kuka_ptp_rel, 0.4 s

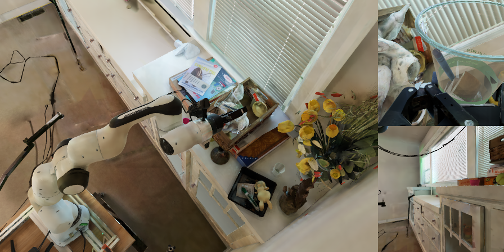R joints -6 23 -26 -72 71 164 54, 772 -401 327, 94 -27 -21, 5 -48 87, 66. Camera 239 -595 1245, 34 29 -89, 66 -75 0

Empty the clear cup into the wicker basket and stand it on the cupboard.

PTP_REL {A1 -5.67, A2 3.53, A3 4.64, A4 5.17, A5 -0.30, A6 0.61, A7 -3.80}
GRIP(66.1)
